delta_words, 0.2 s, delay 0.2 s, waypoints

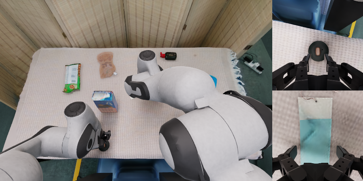R 35 833 384, 0 100 -1, 37 -1 -93, 85. L -197 777 63, 5 97 -24, -98 0 -20, 29. Camera 857, -2 91 40, 100 2 0

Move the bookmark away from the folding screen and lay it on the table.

R right 2 down 9 away 3 tipaway 0 close 1 L down 1 tipaway 0 open 1
